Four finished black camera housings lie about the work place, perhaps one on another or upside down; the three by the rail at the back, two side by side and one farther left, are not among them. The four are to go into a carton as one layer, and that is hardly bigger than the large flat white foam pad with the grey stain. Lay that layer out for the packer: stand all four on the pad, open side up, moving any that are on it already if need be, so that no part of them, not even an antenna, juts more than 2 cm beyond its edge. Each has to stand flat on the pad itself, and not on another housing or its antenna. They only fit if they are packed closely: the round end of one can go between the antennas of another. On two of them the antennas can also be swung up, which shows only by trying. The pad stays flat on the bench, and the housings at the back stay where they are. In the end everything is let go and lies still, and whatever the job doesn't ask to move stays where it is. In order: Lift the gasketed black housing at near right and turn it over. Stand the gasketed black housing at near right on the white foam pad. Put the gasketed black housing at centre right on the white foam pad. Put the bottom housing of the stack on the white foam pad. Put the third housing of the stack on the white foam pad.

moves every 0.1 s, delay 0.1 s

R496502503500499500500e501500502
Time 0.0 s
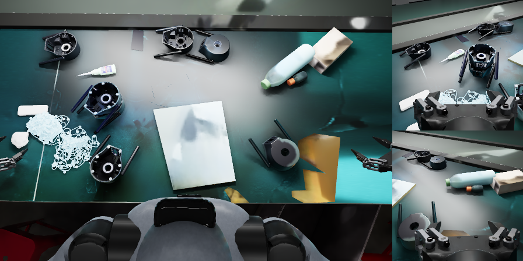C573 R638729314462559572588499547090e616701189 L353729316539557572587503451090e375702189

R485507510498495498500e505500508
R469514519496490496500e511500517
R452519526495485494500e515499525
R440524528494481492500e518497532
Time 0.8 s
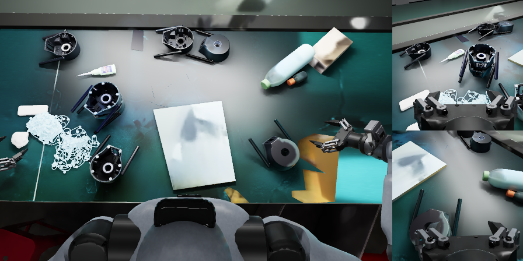C573 R604745329453577543560492579090e627696209 L353729316539557572587503451090e375702189

R441527496495471478500e515471547
R453526488495471476500e512465546
R467524481495472475500e508460544
R481520477496474475500e504456538
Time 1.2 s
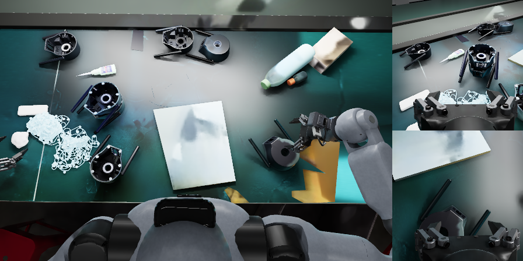C573 R584755328469593520520486597090e633684228 L353729316539557572587503451090e375702189

R494517473496476475500e500455532
R504513472496479476500e496454526
R516508473498481477500e494453519
R519504475498484480500e492457513
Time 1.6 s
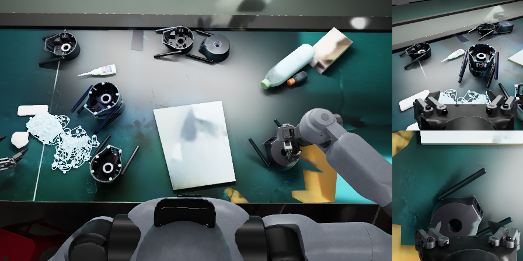C573 R583761319499600509484491598090e634667241 L353729316539557572587503451090e375702189

R520500477497487483500e491464510
R518498482498490486500e492470507
R514498486498493490500e493478503
R508498491499496495500e496487501
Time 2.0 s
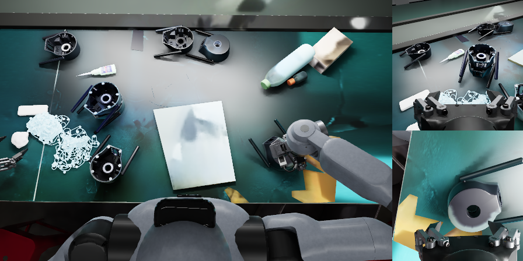C573 R591762311520598507467500594090e631653245 L353729316539557572587503451090e375702189

R503499496e498494499
hold
hold
hold
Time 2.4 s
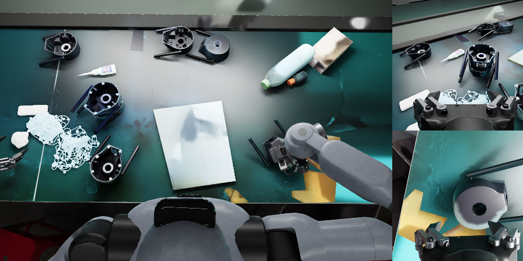C573 R593761309523597507465501594090e630650245 L353729316539557572587503451090e375702189

hold
R496510499500500500481
R493520497500500500481
R495524494499500500475
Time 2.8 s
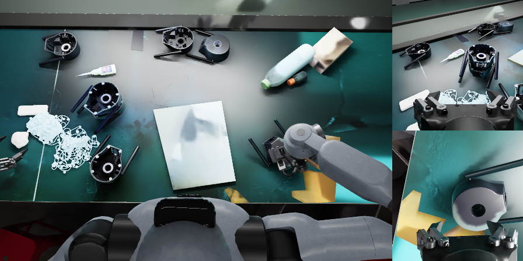C573 R592764309523597508465501594080e629650246 L353729316539557572587503451090e375702189

R497521496500500500486e497499514
R499517498500500500492e498499511
R500510497
R502509499
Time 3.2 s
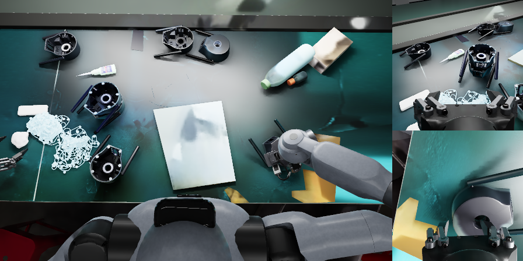C573 R590771308523597508464501593062e629650252 L353729316539557572587503451090e375702189

R503509501
R503509501
R502507501
R503506501
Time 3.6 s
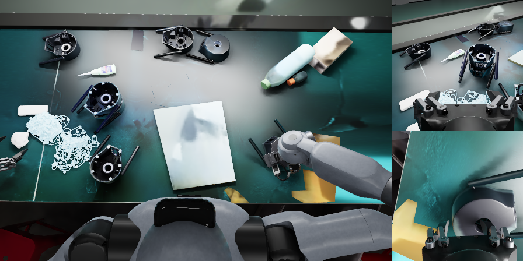C573 R591774308523597508464501593062e629651253 L353729316539557572587503451090e375702189

R503506501
R502506501
R502505500
R501503500500500500460
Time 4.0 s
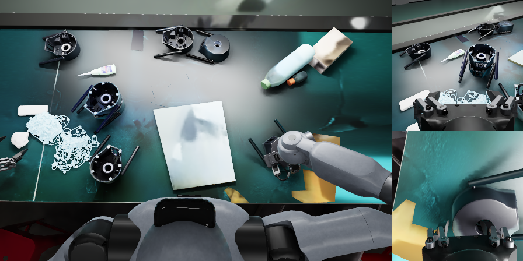C573 R591776308523597508464501593062e629652254 L353729316539557572587503451090e375702189

R501502500500500500460
R501501499500501500460
R501501498499501500460
R501501498499500500460
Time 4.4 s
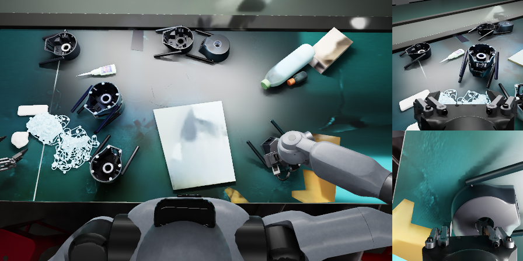C573 R592776309523597509464500593047e629652255 L353729316539557572587503451090e375702189

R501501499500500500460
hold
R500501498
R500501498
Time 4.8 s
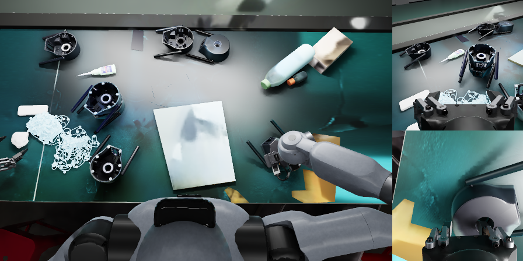C573 R592776309523597509464500593047e629652254 L353729316539557572587503451090e375702189

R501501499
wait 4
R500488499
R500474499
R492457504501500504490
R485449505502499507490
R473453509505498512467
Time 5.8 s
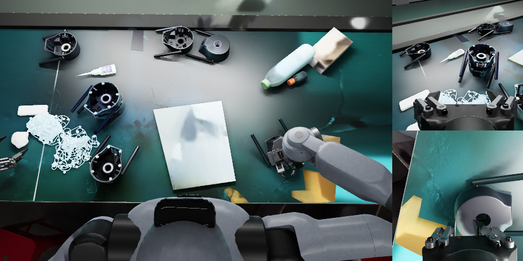C573 R590765308520598507464501593024e630651246 L353729316539557572587503451090e375702189

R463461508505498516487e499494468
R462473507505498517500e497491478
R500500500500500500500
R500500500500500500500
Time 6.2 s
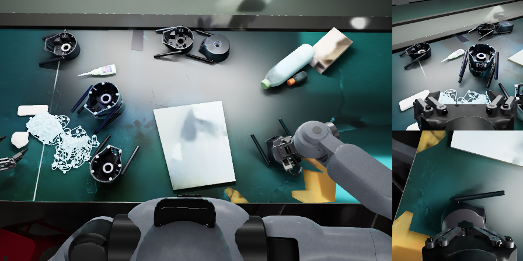C573 R579753310502599513463489592000e630650234 L353729316539557572587503451090e375702189

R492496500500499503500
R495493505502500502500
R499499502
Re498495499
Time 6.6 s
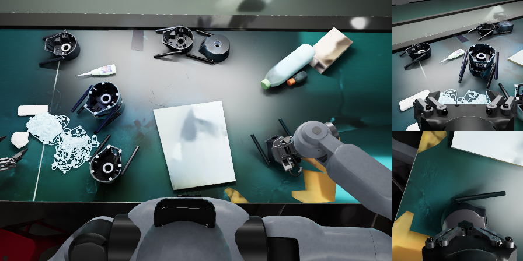C573 R578753310501599512463489592000e630651234 L353729316539557572587503451090e375702189

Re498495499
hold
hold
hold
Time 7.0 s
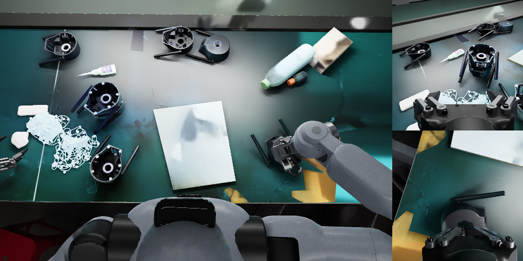C573 R578752310501599513463489592000e630650234 L353729316539557572587503451090e375702189

R509504500499502500515
R518509499497504501515
R524512500496506501539
R524512501496506500530e497490502
R520510501496505500519e496490504
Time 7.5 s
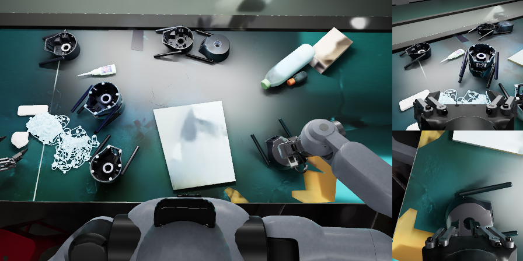C573 R585756310500600508468492594029e630649234 L353729316539557572587503451090e375702189

R517508499497503500505
R513507500498503501520
R511506500498503500520
R509504501499502500514
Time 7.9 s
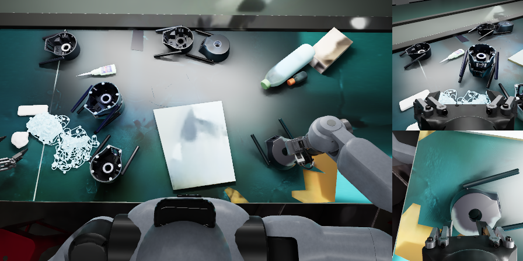C573 R591759310500600504473496596051e629647235 L353729316539557572587503451090e375702189

R506504499499501500500
R506503500499501500500
R506503501499501500500e498494503
R506503500499502500500e497493504
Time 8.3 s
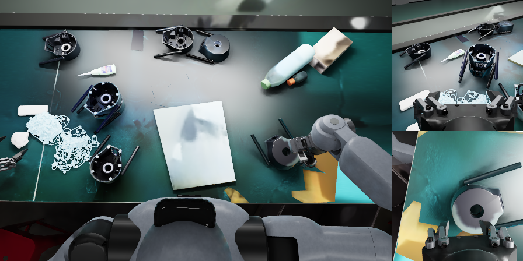C573 R593761310500600503475497597059e629648235 L353729316539557572587503451090e375702189

R506502500
R504502500
R502501499
hold
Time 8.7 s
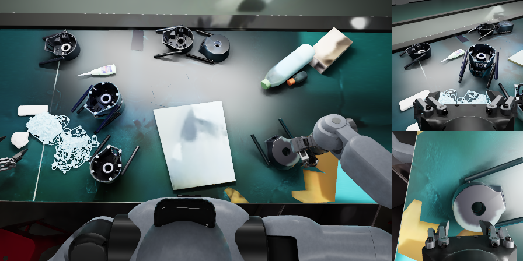C573 R595762309500600502476498597059e629646236 L353729316539557572587503451090e375702189

hold
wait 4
R494509499499500501500
R488518497
R489523496
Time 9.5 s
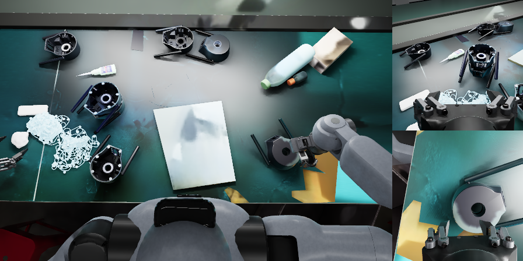C573 R594764309500600502476498597059e629648237 L353729316539557572587503451090e375702189

R492520496
R494516497
R496510498
R498509499
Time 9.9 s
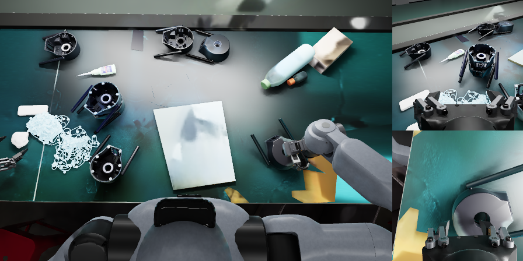C573 R591771308499600501476499597059e631654239 L353729316539557572587503451090e375702189

R500509500
R500509500
R501507501
R500507500
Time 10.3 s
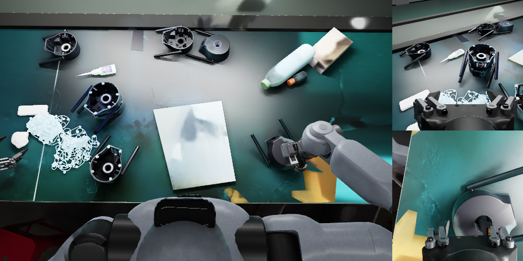C573 R591774308499600501476499597059e632657240 L353729316539557572587503451090e375702189

R500506500
R501506500
R501505501
R501504500499500500460
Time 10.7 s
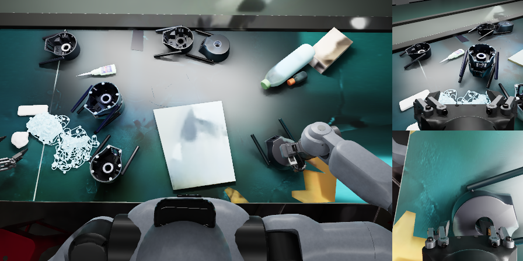C573 R591776308499600501476499597059e632658241 L353729316539557572587503451090e375702189

R501502500499500500460
R501501500500500499460
R500501500500500500460
R501501499500500500460
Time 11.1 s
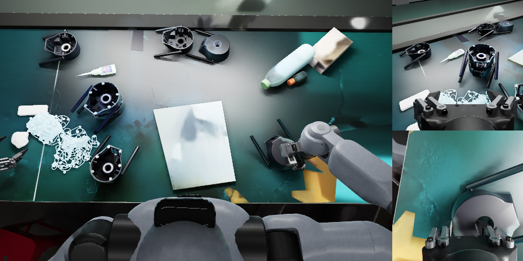C573 R591776308499600501476499597047e632659241 L353729316539557572587503451090e375702189

R501501499500500500460
hold
hold
hold
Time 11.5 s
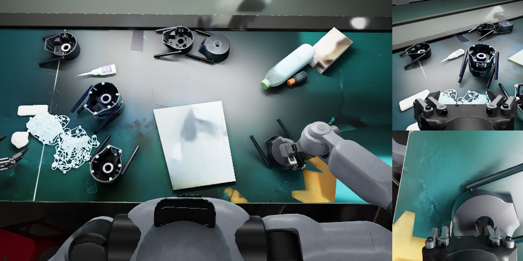C573 R591776308499600501476499597047e632659241 L353729316539557572587503451090e375702189

hold
R500498500
R500495500
R500491500
R500489501
R500492501
R499497500
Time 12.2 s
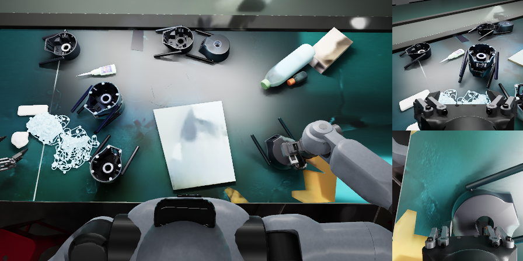C573 R591774309500600501476499597047e632657240 L353729316539557572587503451090e375702189

hold
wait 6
R499485500
R498472500
R488460505501500505490
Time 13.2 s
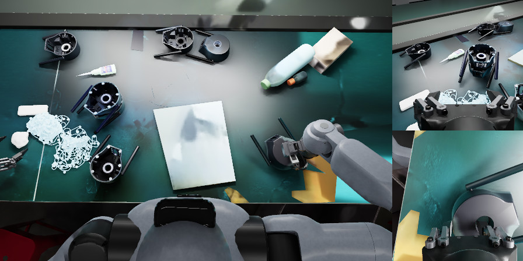C573 R590770308499600500476500597047e631655239 L353729316539557572587503451090e375702189

R477455504500501510490
R466460507500501513490
R458468508500501516490e499498499
R458478508500501516490e500501503
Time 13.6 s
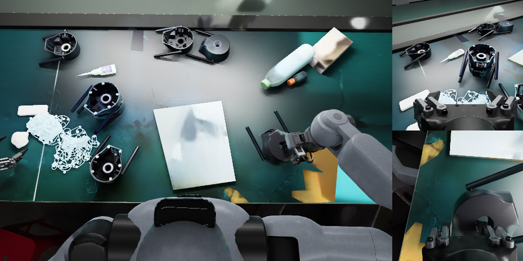C573 R578754309483599499478497598047e630650235 L353729316539557572587503451090e375702189

R467485508500501513490
R469490506499501513490
R468490505499501513490
R466489505499501513490e501504507
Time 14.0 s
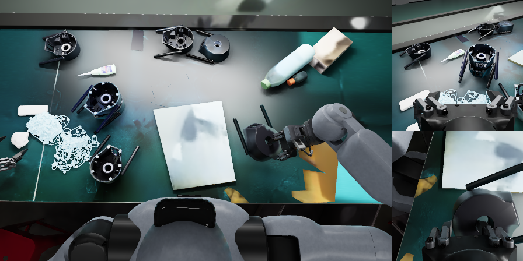C573 R564748311464593499480494598047e631653236 L353729316539557572587503451090e375702189

R468490504499501513490e500500508
R470491505499501512490
R467490505499501513490
R469490505499501512490
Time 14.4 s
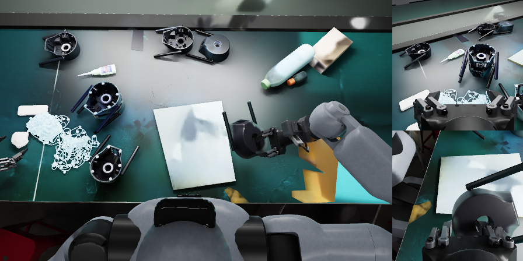C573 R550743313447585498483492598047e632655239 L353729316539557572587503451090e375702189

R469490505499501512490
R467489505499501513490
R469490504499501513490
R469491504499501513490
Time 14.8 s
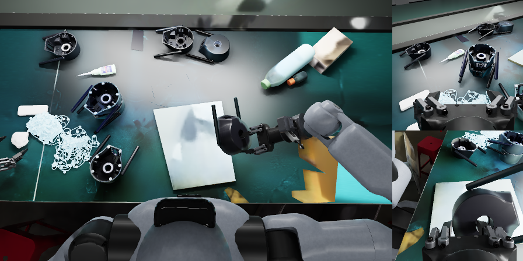C573 R536738315432573498486490599047e631656244 L353729316539557572587503451090e375702189

R467490504499501513490
R469491503499501512490
R469491503499501512490
R466490503499500513490
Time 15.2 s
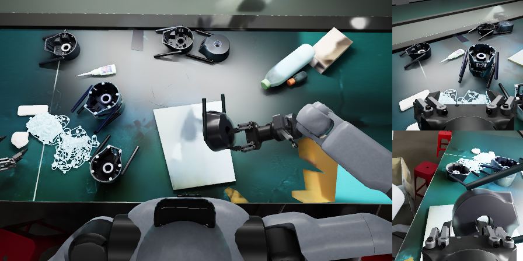C573 R523734317420560499490489599047e630654250 L353729316539557572587503451090e375702189

R468491503499500512490
R469491503498501512490
R467490504498501513490
R468490503499501513490
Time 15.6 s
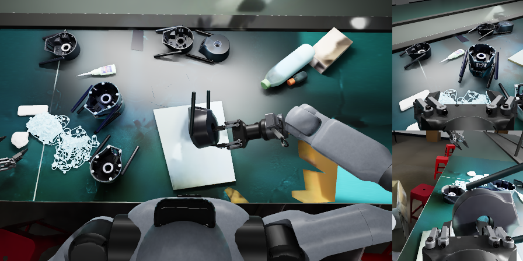C573 R509730318410544499493489599047e628652259 L353729316539557572587503451090e375702189

R469491503499501513490
R467490503499501513490
R468491503499501512490
R469490503498500512490
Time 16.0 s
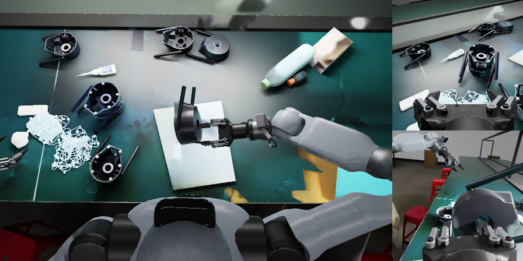C573 R496725320404527500497488599047e624653271 L353729316539557572587503451090e375702189

R471491504498500512490
R474492504499501510490e494520521
R480494503499501508490e498523513
R484494502500501507490
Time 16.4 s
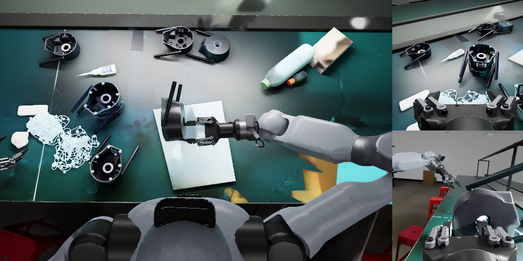C573 R485722321401512500499490600047e620658281 L353729316539557572587503451090e375702189

R487495503500501506490
R489496501500500505490
R492497502500500504490e502518502
R493497502500500503490e505520499
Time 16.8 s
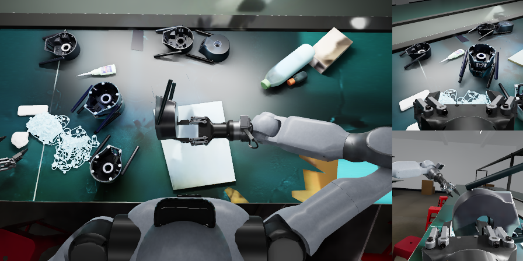C573 R479720321400505500500490600047e618662285 L353729316539557572587503451090e375702189

R494497503500501503490
R494497502500501503490
R494497501
R495497501500500502490e502515499
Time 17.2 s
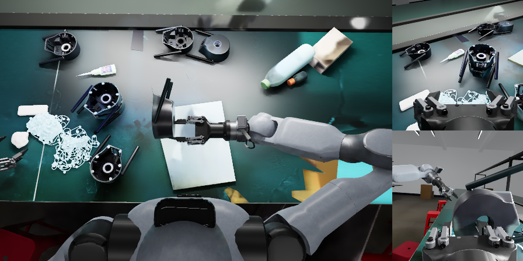C573 R477719322400501501501491600047e619668286 L353729316539557572587503451090e375702189

R497498501e503515498
R500499502
hold
hold
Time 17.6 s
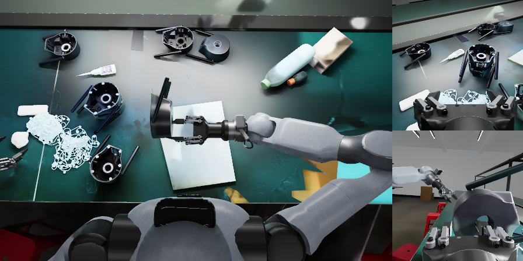C573 R476718322400500501501491600047e619671286 L353729316539557572587503451090e375702189

hold
L506499504500502500500e497498502
L522496514501509499500e490491509
L545494526503518498500e480481519
L567495533504525497500e473473529
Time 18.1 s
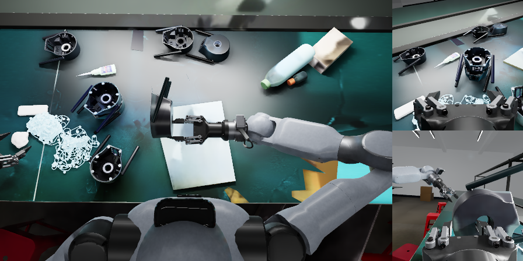C573 R476718322400500501501491600047e619671286 L360727320546555570582503443090e372699192

L584497533504529495500e470467539
L599499529503533491500e469465551
L607502521502534487500e471466561
L607505511501532484500e476469568
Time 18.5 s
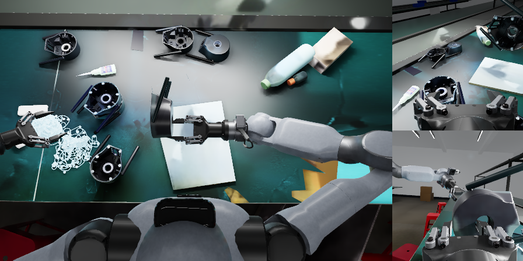C573 R476718322400500501501491600047e619671286 L396723332577543547552502414090e362687210

L602507502499528482500e483473570
L595508495497524481500e490480571
L584508490496520481500e497487568
L571509488495515483500e502493562
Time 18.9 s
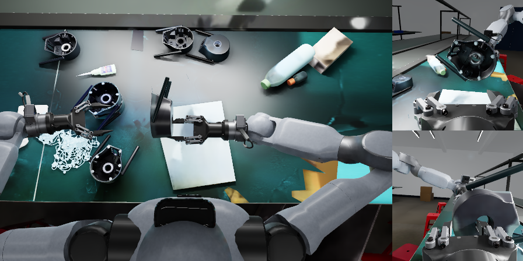C573 R476718322400500501501491600047e619671286 L436723333597518514515494401090e356677237

L556508489495511485500e505497552
L540506491495507489500e506499539
L524506494497504494500e504501523
L509504497e502500509
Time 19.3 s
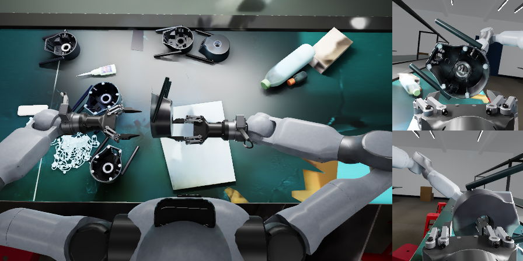C573 R476718322400500501501491600047e619671286 L456725329600500500500487401090e357676256

L502501499
hold
hold
hold
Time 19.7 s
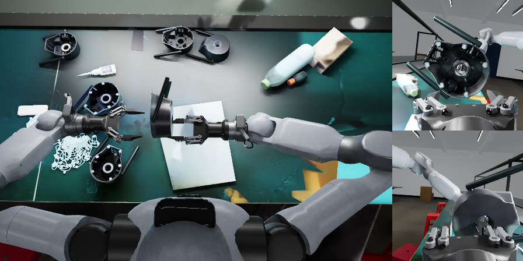C573 R476718322400500501501491600047e619671286 L458726329600499499499486401090e358676258

L503497501503500500493
L506494501507500500493
L507492501510500500487
L507490501511500499491
L507490502511500499486
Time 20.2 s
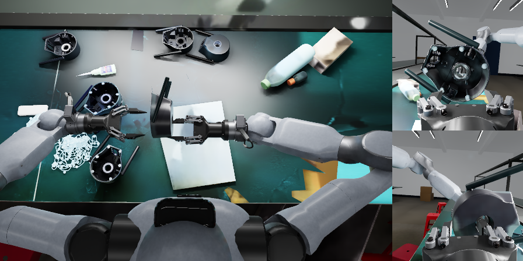C573 R476718322400500501501491600047e619671286 L460724329600499499499496400079e358676258

L507490502511500499491
L508490502511501500486
L508490501510501500491
L510489502511500499486
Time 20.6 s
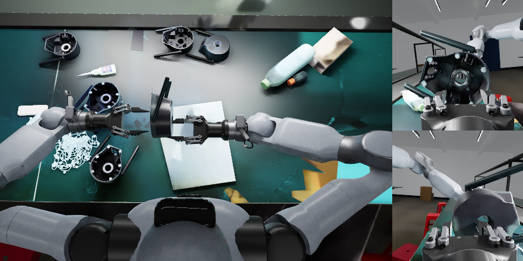C573 R476718322400500501501491600047e619671286 L462720330600498498499512401064e358675259

L511490501511500499491
L517494500506501500494
L520496500
L519498499e501506504
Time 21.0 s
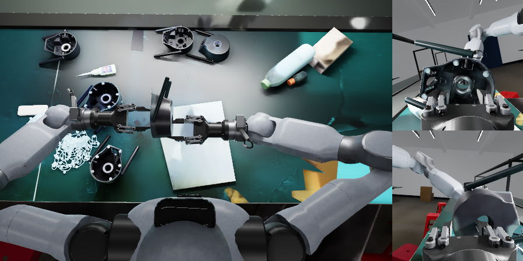C573 R476718322400500501501491600047e619671286 L468718331600497498499523403053e358675260

L513499499e500506501
L510499499
L510500499
L509500499
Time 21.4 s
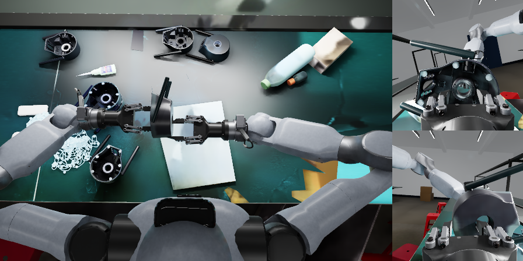C573 R476718322400500501501491600047e619671286 L473717331600497498499523403053e358677261

L508500499
L507500499
L506500499
L506500499
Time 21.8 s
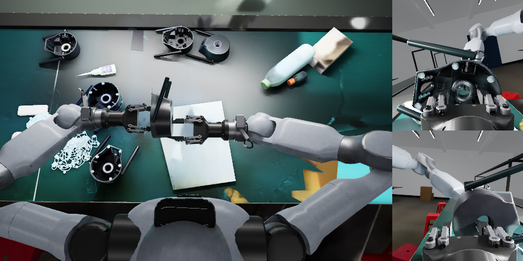C573 R476718322400500501501491600047e619671286 L476717330600497498499523403053e359677263

L506500500
L504500499500500500460
L502500499500500500460
L500500500500500500460
